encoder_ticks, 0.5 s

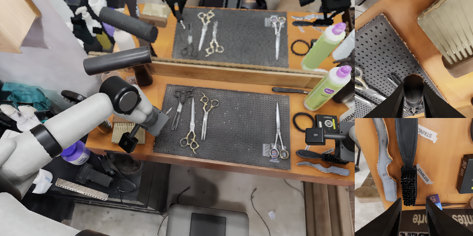R joints -70 77 -81 -123 -4 45 -63, 346 -300 58, -1 -15 -99, 100 -9 1, 28. L joints -56 70 -60 -118 -94 -63 -13, 378 222 56, 18 -10 -98, 52 85 1, 22. Camera 125 80 726, 38 11 -92, 13 -99 -7
1256,2921,1125,643,1997,2555,1331,28,1409,2846,1371,711,976,1327,1902,22

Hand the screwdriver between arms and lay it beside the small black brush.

1277,2931,1153,629,1988,2549,1311,29,1404,2849,1371,707,986,1320,1896,0
